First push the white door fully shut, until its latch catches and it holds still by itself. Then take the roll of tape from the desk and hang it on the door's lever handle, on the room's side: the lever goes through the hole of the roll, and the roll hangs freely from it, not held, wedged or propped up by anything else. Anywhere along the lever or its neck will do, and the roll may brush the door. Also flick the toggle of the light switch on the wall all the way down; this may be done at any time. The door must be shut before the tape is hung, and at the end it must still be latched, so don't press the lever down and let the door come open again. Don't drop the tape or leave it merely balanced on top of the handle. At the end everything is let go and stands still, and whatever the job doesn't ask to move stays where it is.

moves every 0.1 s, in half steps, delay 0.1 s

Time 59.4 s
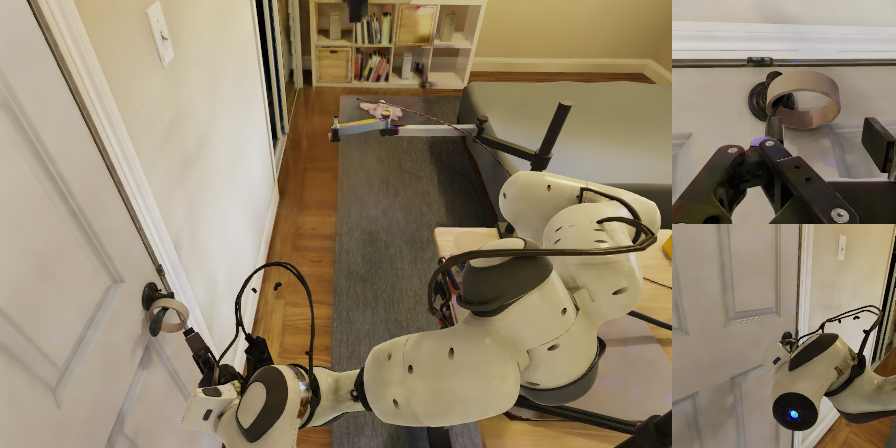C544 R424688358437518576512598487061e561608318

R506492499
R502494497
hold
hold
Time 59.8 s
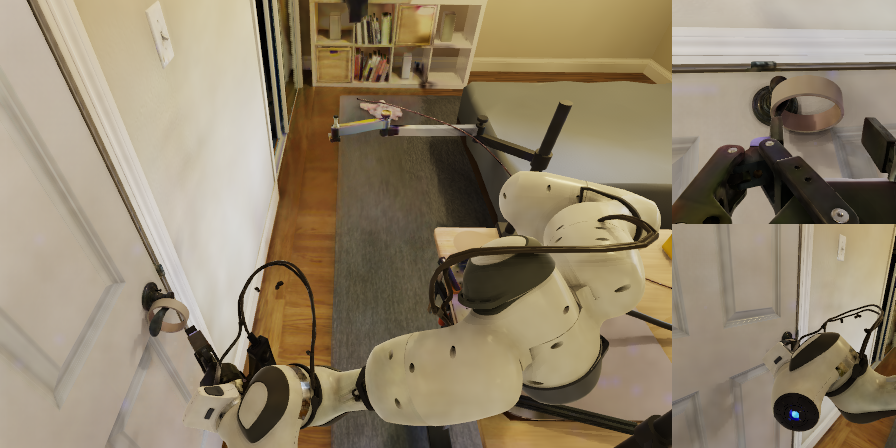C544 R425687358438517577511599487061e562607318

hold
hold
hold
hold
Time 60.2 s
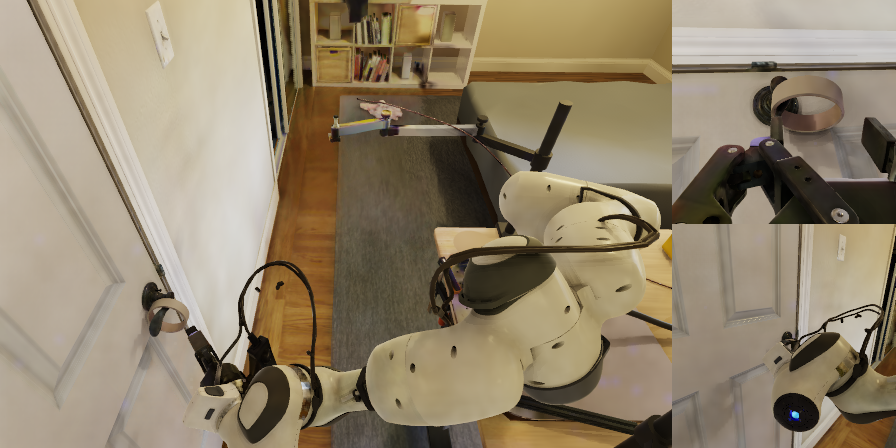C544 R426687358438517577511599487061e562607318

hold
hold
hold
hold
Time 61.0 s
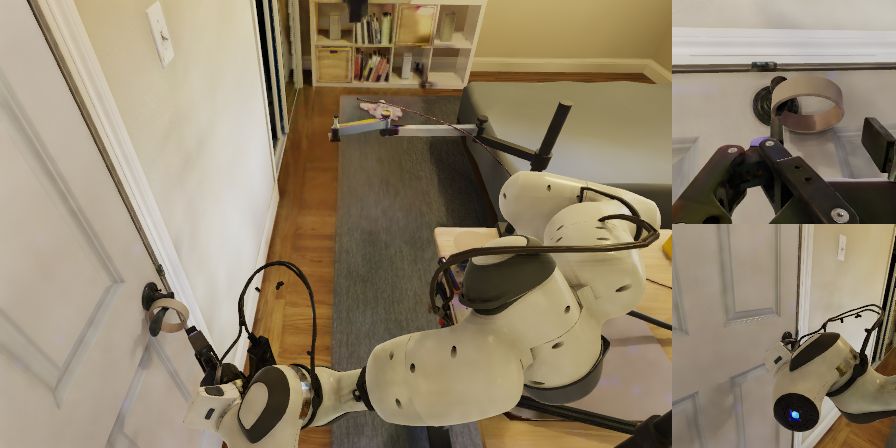C544 R426687358438517577511599487061e562607318

done
